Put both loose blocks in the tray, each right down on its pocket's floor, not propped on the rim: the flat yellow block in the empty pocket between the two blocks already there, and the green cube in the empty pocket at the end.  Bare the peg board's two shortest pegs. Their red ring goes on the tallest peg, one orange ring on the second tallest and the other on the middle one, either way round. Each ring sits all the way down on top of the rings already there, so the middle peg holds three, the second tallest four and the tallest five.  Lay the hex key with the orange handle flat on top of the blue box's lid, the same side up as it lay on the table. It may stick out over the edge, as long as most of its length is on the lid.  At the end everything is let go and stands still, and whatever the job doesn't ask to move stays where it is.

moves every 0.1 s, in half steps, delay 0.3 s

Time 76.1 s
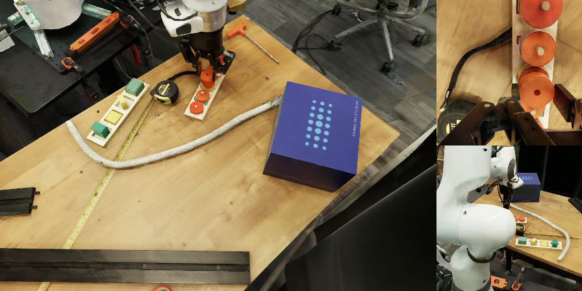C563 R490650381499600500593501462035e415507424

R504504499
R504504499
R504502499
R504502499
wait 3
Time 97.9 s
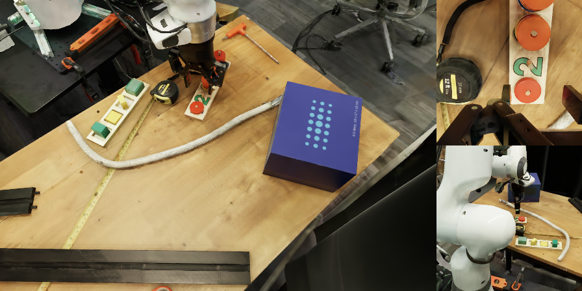C563 R484647365500600497593499464053e412507420

R507546495
R508536497
R508528497
R508518499
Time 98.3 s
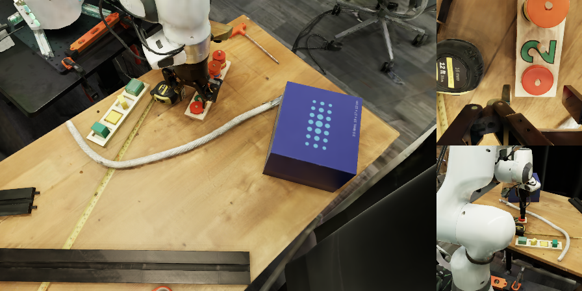C563 R482655362498600499593502464053e415510416

R506512500
R506508500
R506504500
R506502500
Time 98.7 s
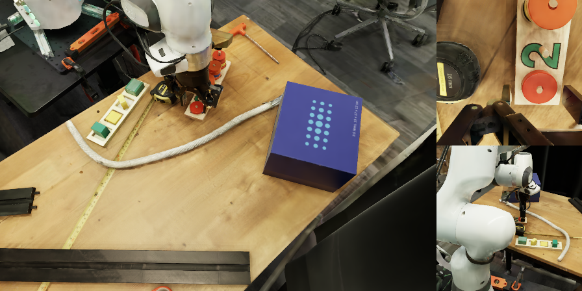C563 R482658362498600499593502464053e417512415

R504502501
R504502501
R503502501
hold
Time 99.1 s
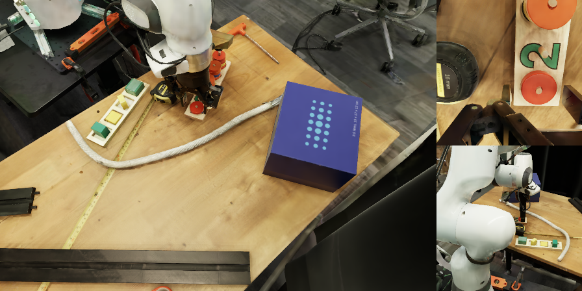C563 R483658362498600499593501464053e417513415

hold
hold
hold
hold
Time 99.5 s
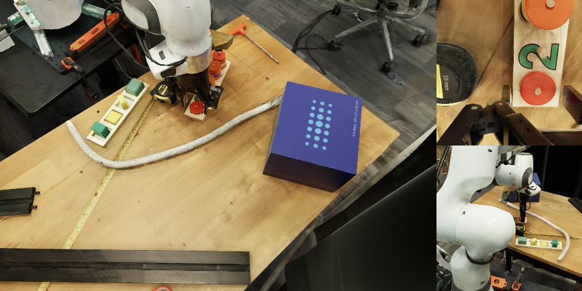C563 R483659362499600500593501464053e417513415

hold
hold
hold
R500500500500500500460
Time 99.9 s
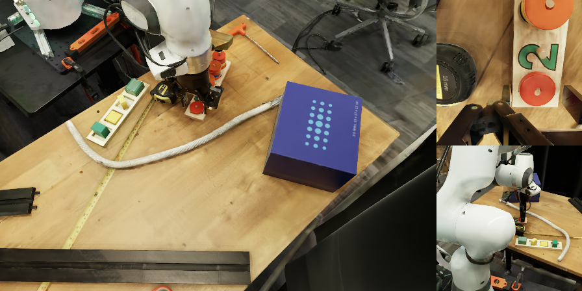C563 R483659362499600501593501464053e417513414

R500500500500500500460
R500500500500500500460
R500500500500500500460
R500500500500500500465
R500500500500500500465
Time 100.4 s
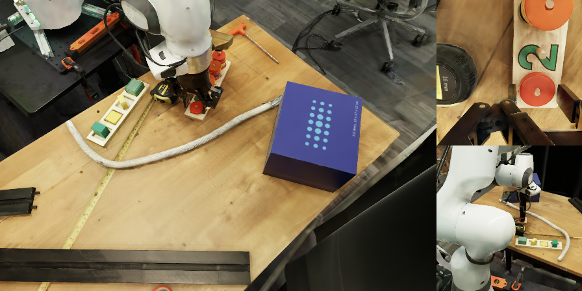C563 R483659362499600501593501464035e417513414

R500500500500500500465
hold
hold
hold
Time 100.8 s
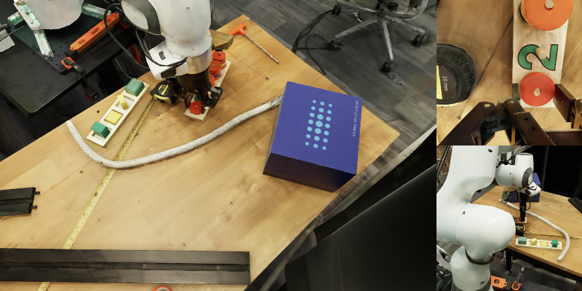C563 R483658362499600500593501464035e417513415

hold
R500496500
R498492501
R497478503
R495464504
R494442508
R495422515
R499414540
R504412566
R516428600
R523446625
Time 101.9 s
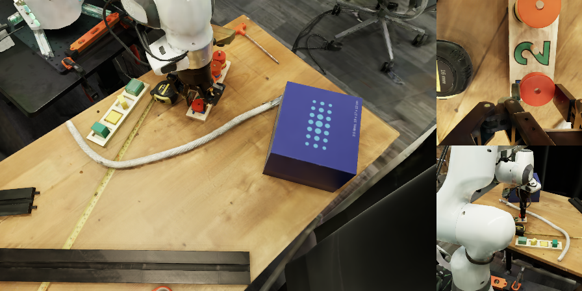C563 R485652361501600500593499464035e415510417

R524466636500504506490
R521480632500504506490
R512486612498504507490
R505488594498506507490
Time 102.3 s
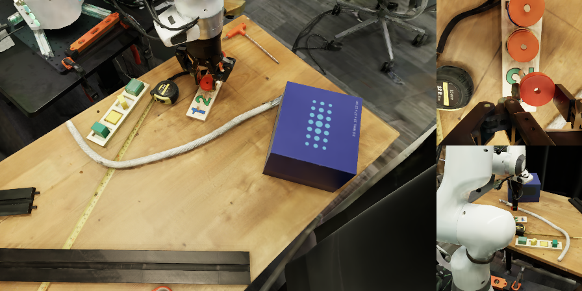C563 R492644375502600501594498466035e413506423

R498488573496506506490
R493488560496506506490
R491490548496504506490
R489492540496504506490
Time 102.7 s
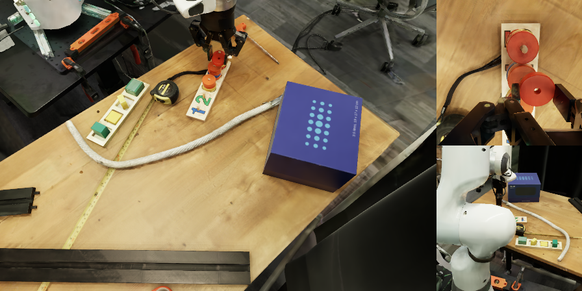C563 R498644392502600502594499466035e413505428

R487496528496504506490
R483498519495504504490
R481500511495504504490
R481502507495504504490
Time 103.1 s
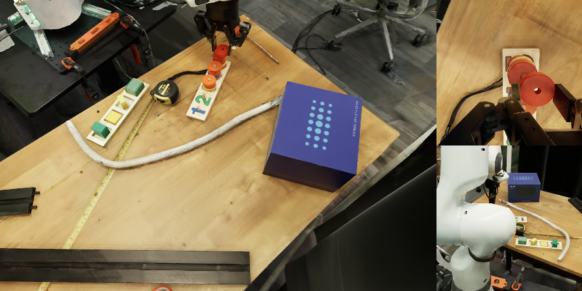C563 R500644398501600503594500466035e414505430

R482500504495504504490
R486498503495504504490
R486498503494504502490
R486498503494504502490
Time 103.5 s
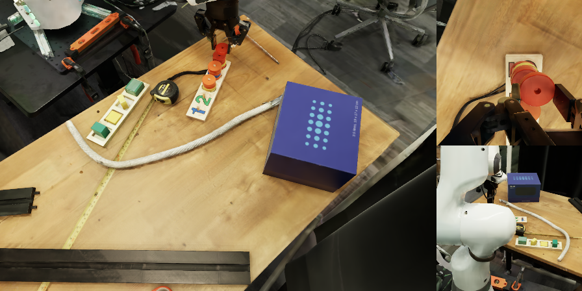C563 R499645399501600503594500465035e414505430

R486498503494504502490
R488496502494504502490
R492494501
R493492498
R495492498
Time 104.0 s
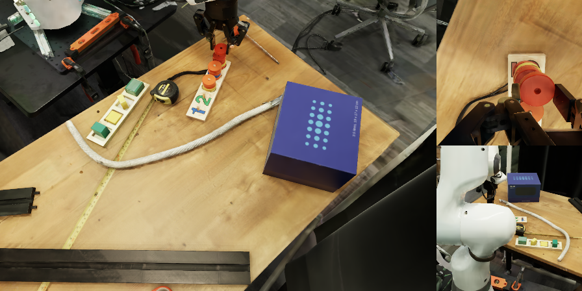C563 R498645400500600501593501464035e414504431

R496496495
R499498496
hold
hold
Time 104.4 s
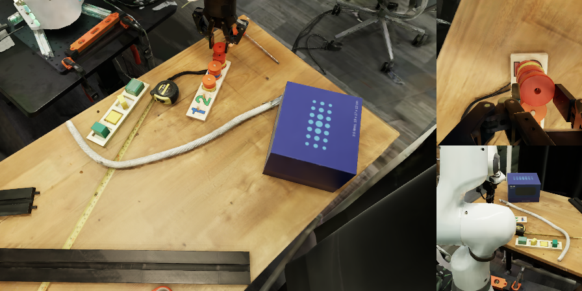C563 R498644400500600500593500463035e413504431

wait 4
R502504499
R502506499
R502506499
R502508499
R502510499
R502510499
R502512499
R502512499
R504510499
R504510499
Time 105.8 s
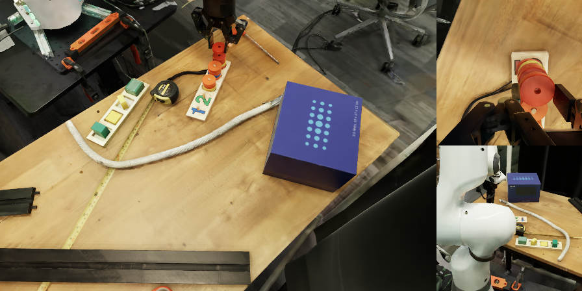C563 R497644400500600500593500463035e413504431

R504510499
R504510499
R504508499
R504506499
R504502499
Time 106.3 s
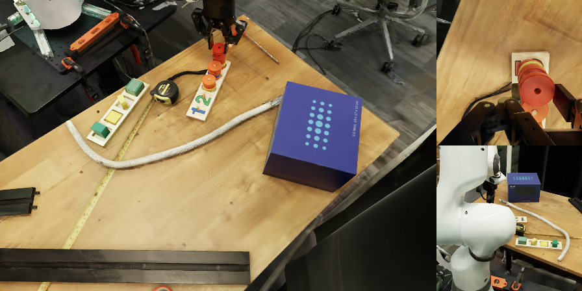C563 R497645400500600500593500463035e414504431

R504500499
R504498499
R504498499
hold
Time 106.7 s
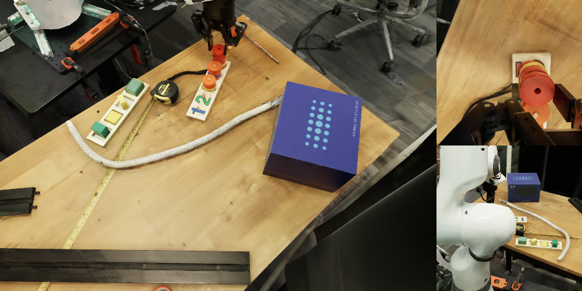C563 R497646400500600500593500463035e414504431

hold
hold
hold
hold
hold
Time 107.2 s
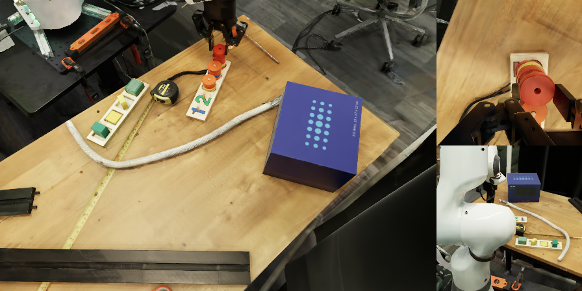C563 R498646400500600500593500463035e414505431

hold
hold
R500502500
R500504500
R500506500
R500508500
R500508500
R500506500
R502504499
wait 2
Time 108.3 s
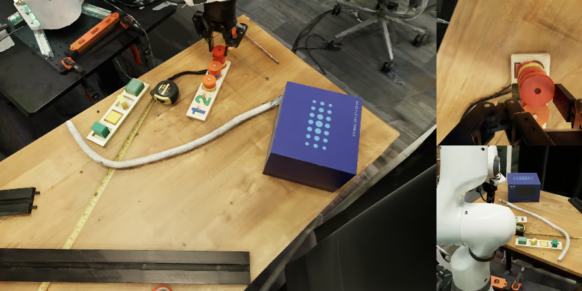C563 R498647400499600500593501464035e415505431

hold
R502504499
R500508500
R500508500500500500514
R500506500500500500513
R502504499500500500513
R502502499499500498509
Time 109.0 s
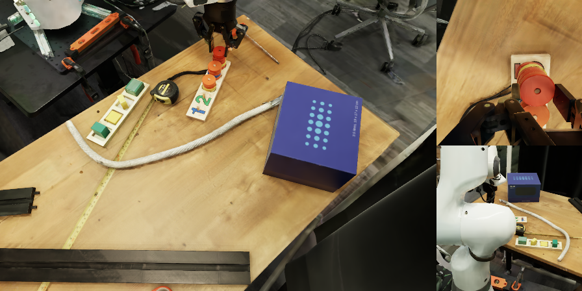C563 R498648400499600500593501464035e416505431

hold
hold
hold
hold
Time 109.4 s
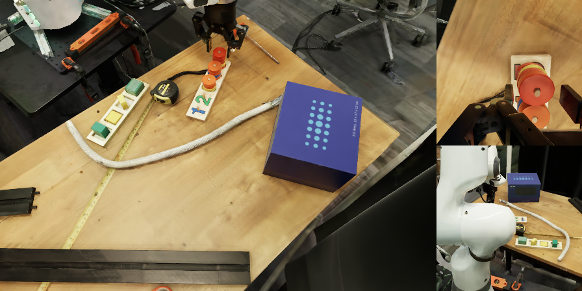C563 R498648400499600500593501464048e416506430

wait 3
R496490501
R496482501
R496466501
R496452501
R505448520501498502491
R512450540501498504491
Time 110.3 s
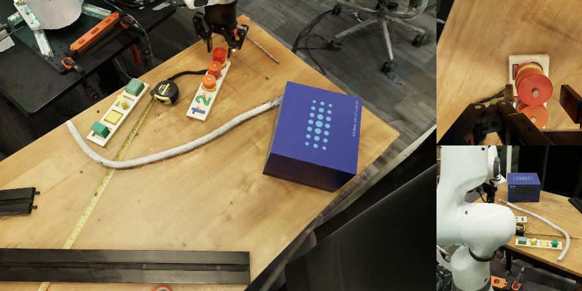C563 R498648399500600500593500464048e416505431

R525462570499482504492
R538474590498466505500
R549482610494440506500
R556488618490420508500
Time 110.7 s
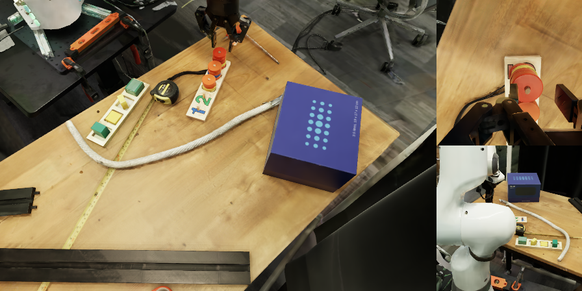C563 R501643403501600499594498466039e414504433

R559492613489404506500
R559496602487394505500
R551498579489396504500
R545500562488400502500
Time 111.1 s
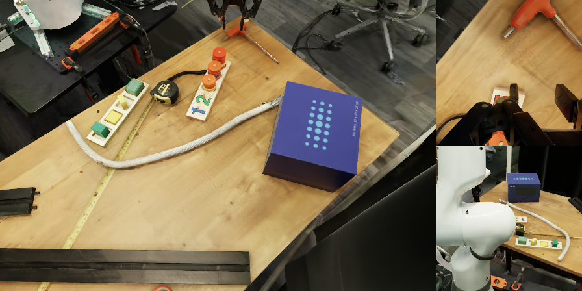C563 R509641421502600494600498501039e416504437

R537500540491418499500
R528500526495436498500
R519500512497460499500
R512500504500476500500
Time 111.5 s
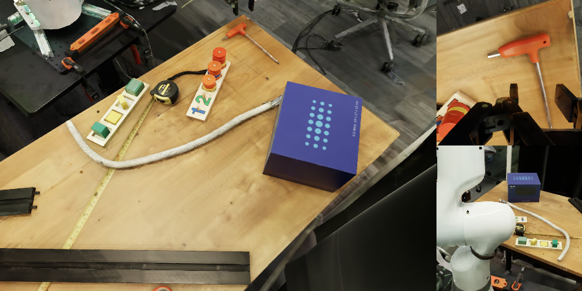C563 R515641433506599489587500549039e418505440

R508498499500486500500
R508498499500492500500
R508498499500494500500
R506498500
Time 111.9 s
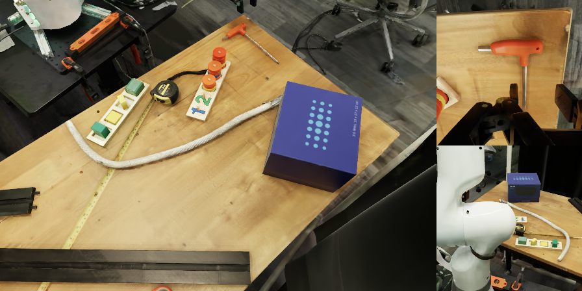C563 R517641435508599488579501561039e418506440

R506498498
R506500498
R503500497
hold
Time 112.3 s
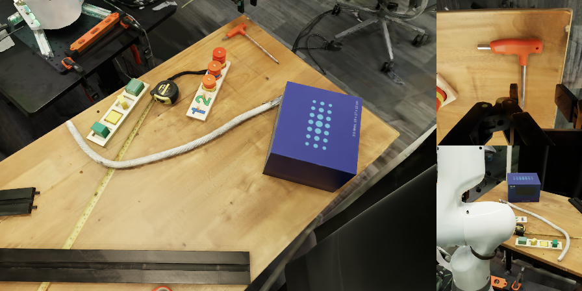C563 R517641435509599488578501563039e418506440

hold
hold
hold
hold
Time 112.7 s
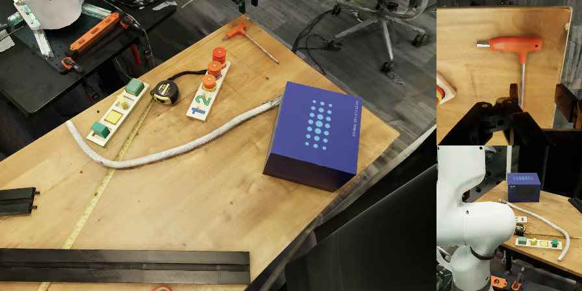C563 R518641434509599489577500564039e419506439

hold
R497508499
R499516496
R497538491
R497558486
R500570483500500500500
R501576485
R505570490
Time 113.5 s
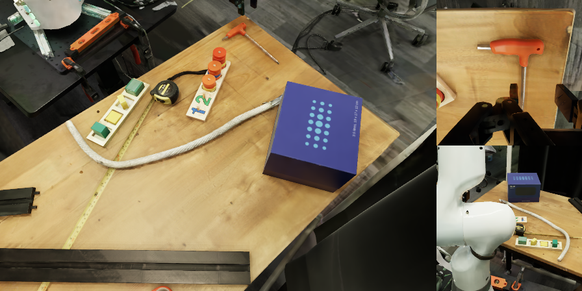C563 R517644434508599489577501564039e421508438

R506560494
R509548497
R508538499
R508526499499504496500
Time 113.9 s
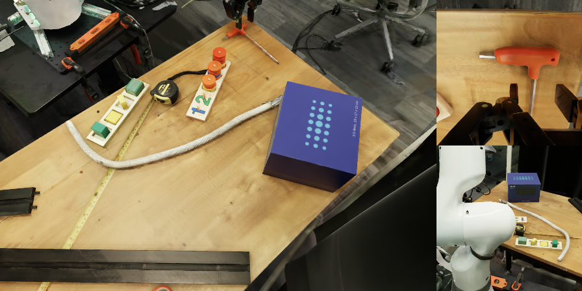C563 R516655432507599490575501566039e426512437

R508520499499504496500
R506514498499506496500
R506510498497506497500
R504506499497506497500
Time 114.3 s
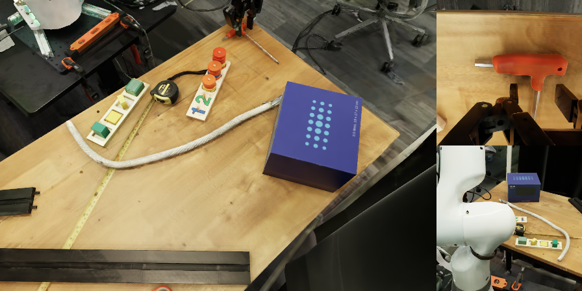C563 R517660432507599490575501566039e429515436

R504504499497504497500
R504502499497504497500
R504500499499504496500
R504500499499506496500
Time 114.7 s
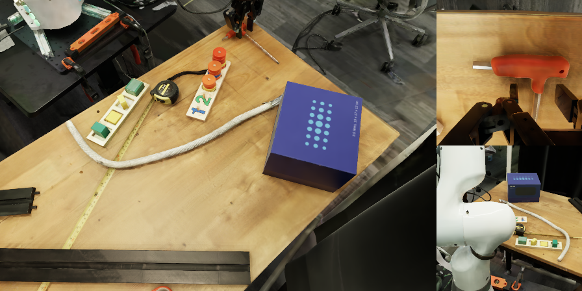C563 R517661432507599490575501566039e430516436

hold
hold
hold
hold
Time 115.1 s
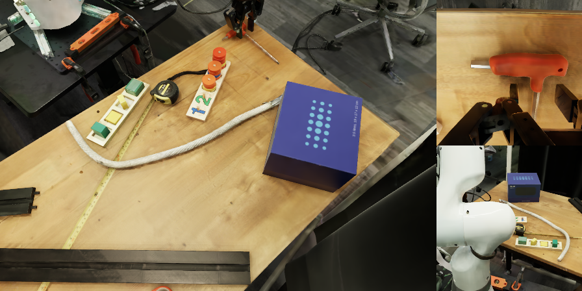C563 R517661432508599490576500565039e430516436

hold
hold
R497500499500500500461
R497500499500500500461
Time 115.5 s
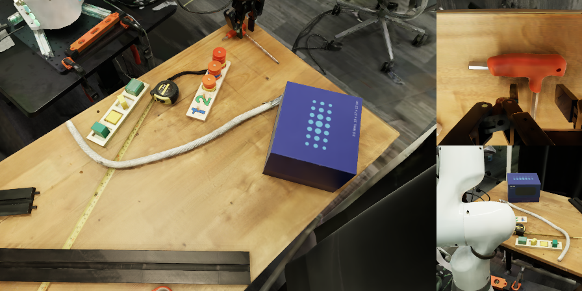C563 R518661432509599489577500564039e430516437

R498500501500500500463
R498500501500500500471
R498500501500500500480
R498500501500500500485
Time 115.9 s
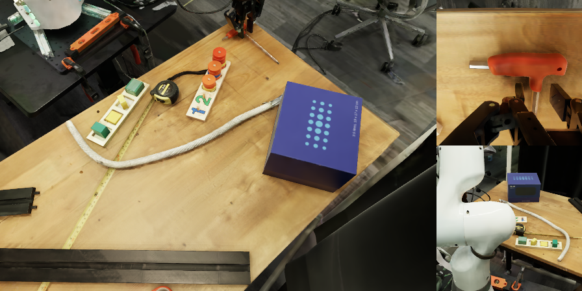C563 R518661432509599489577500564020e430516437

R498500501500500500485
R498500501500500500485
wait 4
R498494501
R498490501
R498474501
R498460501
R498434501
R496414501
R490390501
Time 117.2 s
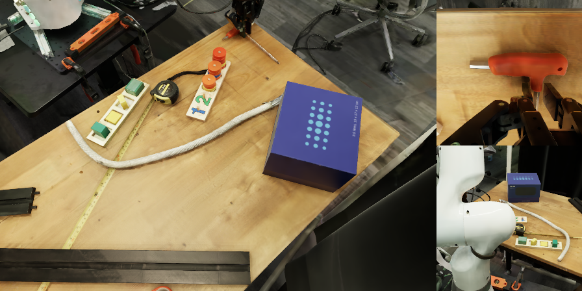C563 R518661432509599489577500564015e429515437

R485374501
R487356492502498506490
R488346483503496508490
R502356444503496508490
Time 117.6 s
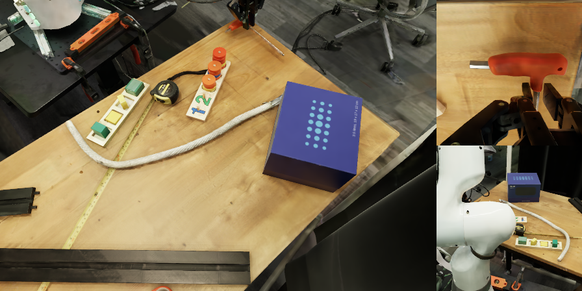C563 R520650432511599488578499563015e424510438

R515372410502498506490
R533406376504498505490
R546438359506498506490
R556468353506498506490
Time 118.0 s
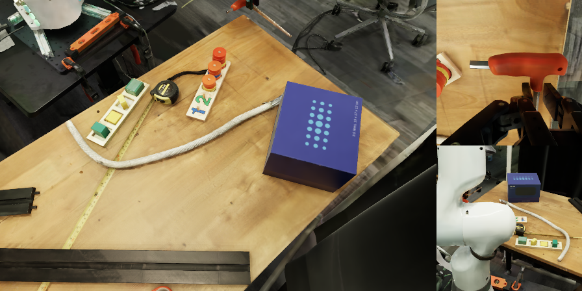C563 R521629425511599487578500562015e415504438

R566486352506500506490
R573500353508500506490
R578506354508500506490
R582506353510498505490
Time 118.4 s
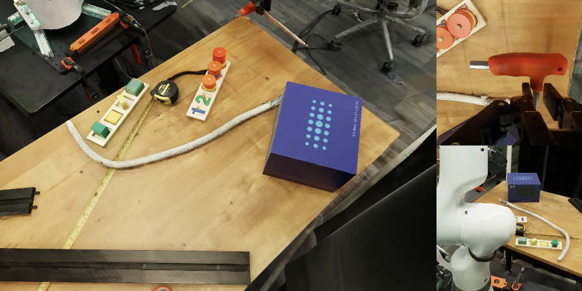C563 R525621401510598485580501561015e415505432

R584504352510498505490
R582502354510498503490
R583500356510498503490
R578500373511498500490
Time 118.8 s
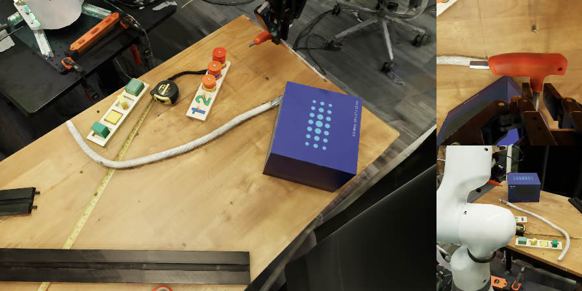C563 R534622377509598484581502558015e422513423

R575502387511498500490
R566502409511498500490
R559504426511496500490
R549504451511496500490
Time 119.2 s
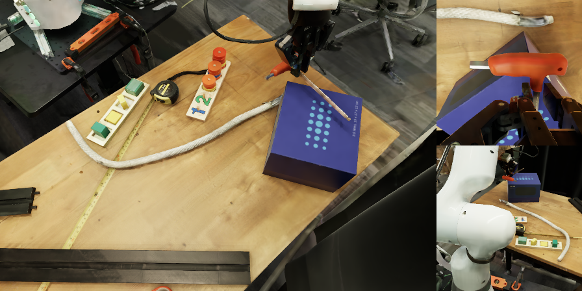C563 R541622355508598484583503556015e430526415

R540504469510494499490
R530502487510494499490
R521498499510494499490
R515496507511494500490
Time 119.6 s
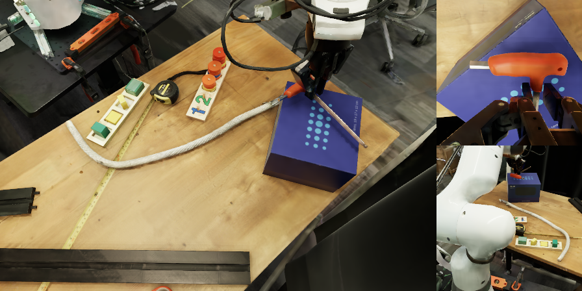C563 R547623345507598484584503555015e435537410

R510492511511494500490
R509492514511492500490
R507494514511492500490
R508494510508494499490
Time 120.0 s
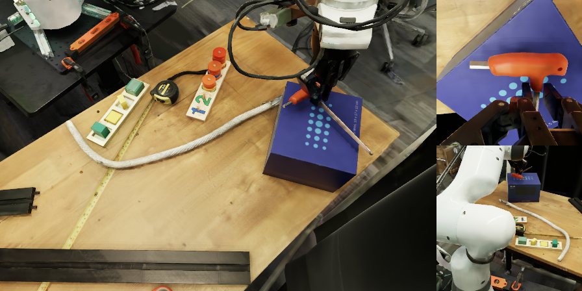C563 R548623343507598484584503554015e437542408

R506496506504496499490
R505498502
hold
hold
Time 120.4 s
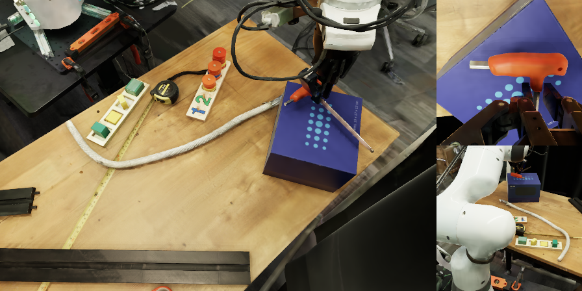C563 R549623344507599488582501557015e438543408

hold
hold
hold
R497508499
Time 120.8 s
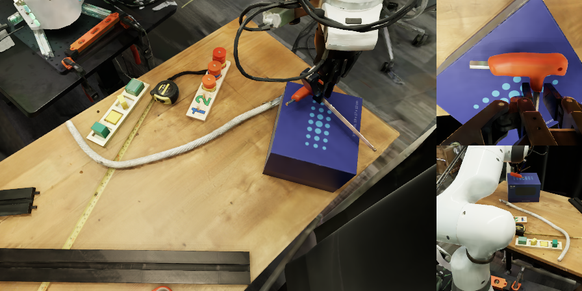C563 R549623345508599488582500557015e438544408

R496518495
R495532493
R495540491
R497540491
R500534489
R503524490
R503516490
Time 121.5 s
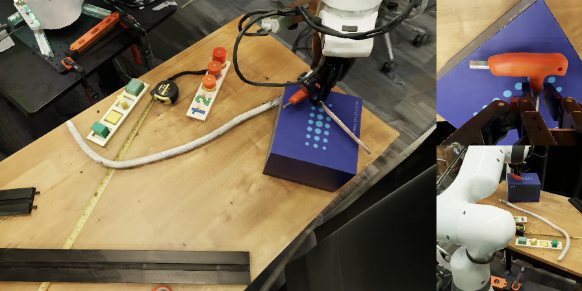C563 R549627345506599489582501557015e438545408

R503508490
R503504490
R501504491
R501504491
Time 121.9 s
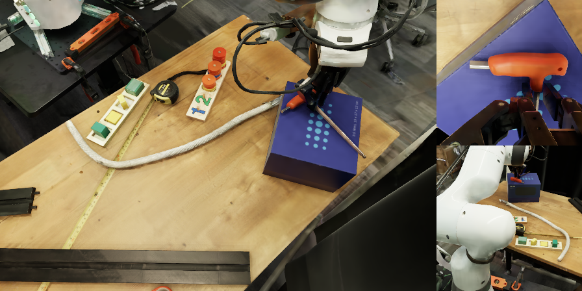C563 R549630345506599490582501557015e439547407

R500504494
R497504497
R496502499
hold
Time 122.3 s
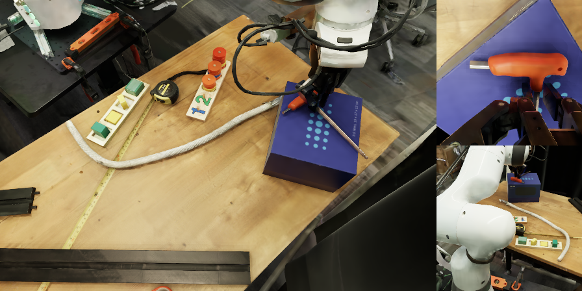C563 R549630344508599489582500557015e439547407

R496500499
R496500499
R496500499
R496500499
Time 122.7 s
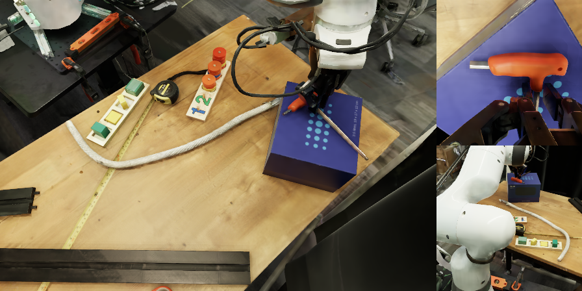C563 R549631344508599489582500557015e438546407

R496500499
R496500499
R496500499
R496500499
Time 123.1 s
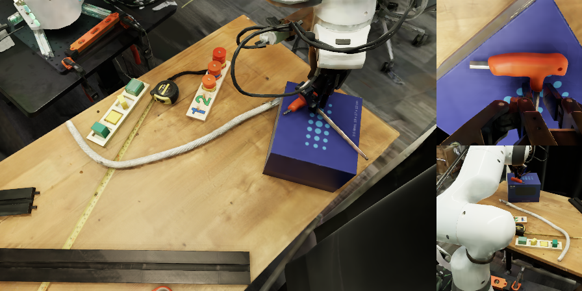C563 R549631344508599488582500557015e438546407

R496500499501500502524
R496500499501500502524
R498500501501500502524
R500498500501500502517
